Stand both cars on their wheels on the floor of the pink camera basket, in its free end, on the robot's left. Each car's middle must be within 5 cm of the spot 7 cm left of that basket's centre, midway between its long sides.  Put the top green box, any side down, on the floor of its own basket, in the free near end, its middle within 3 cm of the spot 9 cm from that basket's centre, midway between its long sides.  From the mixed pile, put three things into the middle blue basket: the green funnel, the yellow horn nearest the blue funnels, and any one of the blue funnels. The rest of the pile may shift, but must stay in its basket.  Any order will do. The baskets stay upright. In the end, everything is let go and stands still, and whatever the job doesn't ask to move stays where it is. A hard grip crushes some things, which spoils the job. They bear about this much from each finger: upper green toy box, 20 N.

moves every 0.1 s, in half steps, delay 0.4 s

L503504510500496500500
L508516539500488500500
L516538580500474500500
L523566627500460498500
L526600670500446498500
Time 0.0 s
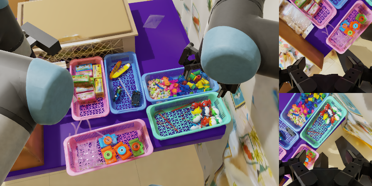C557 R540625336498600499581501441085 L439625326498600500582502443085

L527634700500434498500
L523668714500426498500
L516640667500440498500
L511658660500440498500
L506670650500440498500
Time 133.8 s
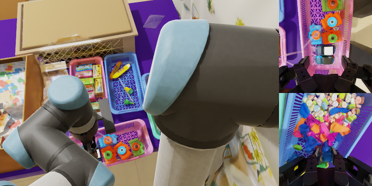C557 R541691391511598519443491582021 L463677317500600500529500404068

hold
hold
hold
hold
R495470493
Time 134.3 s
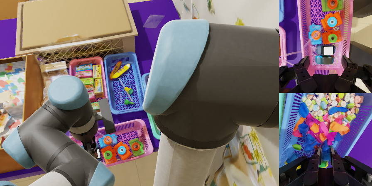C557 R541691391511598519443490582018 L463677317500600500529500404068

R489440489
R475414487
R463398488
R469418493
R476442495
R486466499
R494482501
R498492502
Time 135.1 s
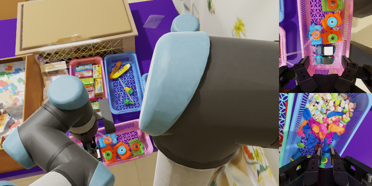C557 R538682389511598518443491582018 L463677317500600500529500404068

hold
R502502502
R504506502
R504506502
R502506500
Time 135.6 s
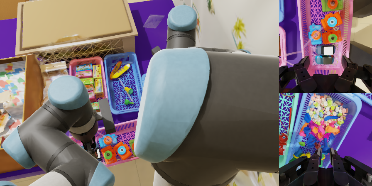C557 R536676389511598519443491582018 L463677317500600500529500404068

R502506500
R502504500
R502504498
hold
hold
hold
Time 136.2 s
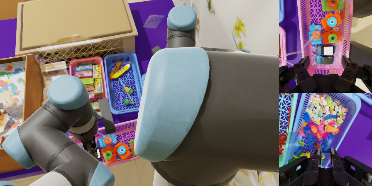C557 R536676389511598519443491582018 L463677317500600500529500404068

hold
R471502505498500504490
R403504520491500509490
R314506530480500516490
R233508530472500521490
R266506521474500517490
R252506506472500515490
R293504494475500509490
R348502492481500506490
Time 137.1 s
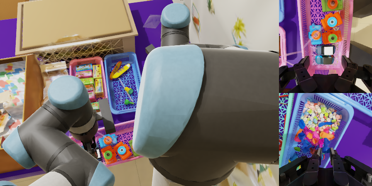C557 R527677391508599515444492582018 L463677317500600500529500404068

R400500491488500503490
R444498494494500501490
R470498497
R484498500
R490498501
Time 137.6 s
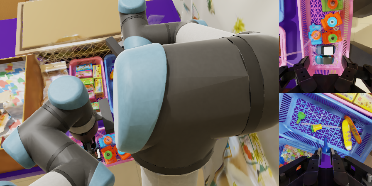C557 R494679392501600502444499583018 L463677317500600500529500404068

R494498501
R498498502
hold
hold
hold
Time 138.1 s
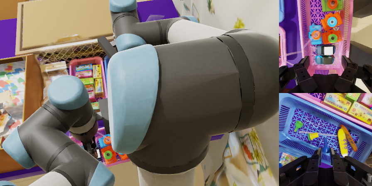C557 R489679391500600500444500583018 L463677317500600500529500404068

R502526500
R502574500
R502598500
R502588498
R502564498
R502538496
R502522496
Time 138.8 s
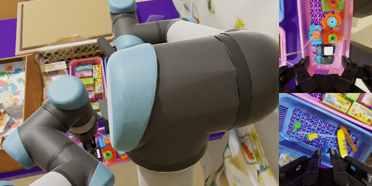C557 R488681392500600500444500583018 L463677317500600500529500404068

R502512496
R502508496
R502504498
hold
hold
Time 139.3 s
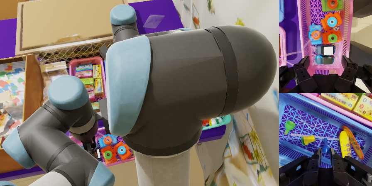C557 R488690392500600500444500583018 L463677317500600500529500404068

hold
hold
R500498500500500500514
R500498500500500500511
R500498500500500500511
R500498500500500500511
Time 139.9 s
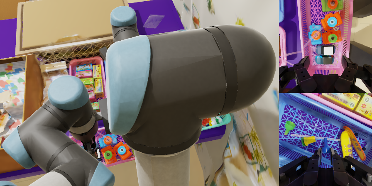C557 R488691392500600500444500583018 L463677317500600500529500404068

R500498500500500500511
hold
hold
hold
hold
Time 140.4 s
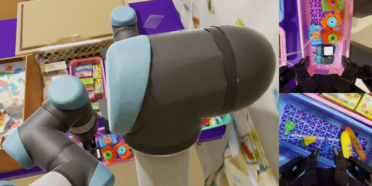C557 R488691391500600500444500583030 L463677317500600500529500404068

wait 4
R500462502
R500426502
R500390502
R500368500
R500392500
R500424500
R500456500
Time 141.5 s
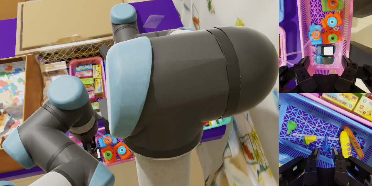C557 R488687392500600500444500583029 L463677317500600500529500404068

R500478500
R500490500
R500496500
hold
hold
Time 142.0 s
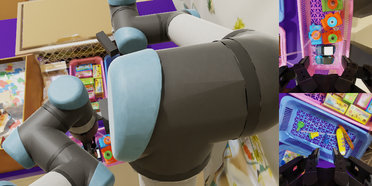C557 R488673392500600500444500583029 L463677317500600500529500404068

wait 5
R500504498
R500504498
R500504498
hold
hold
hold
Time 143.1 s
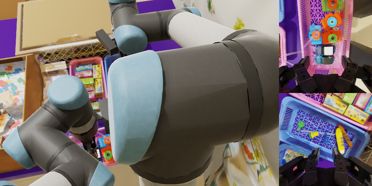C557 R488672392500600500444500583029 L463677317500600500529500404068

hold
hold
hold
hold
hold
hold
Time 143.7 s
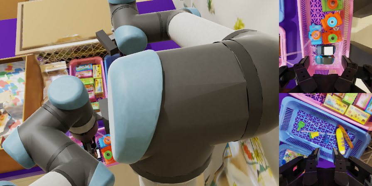C557 R488672392500600500444500583029 L463677317500600500529500404068

hold
hold
hold
hold
hold
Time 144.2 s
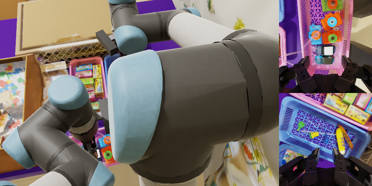C557 R488672392500600500444500583029 L463677317500600500529500404068

hold
hold
hold
hold
hold
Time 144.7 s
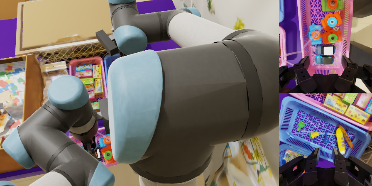C557 R488672392500600500444500583029 L463677317500600500529500404068

done
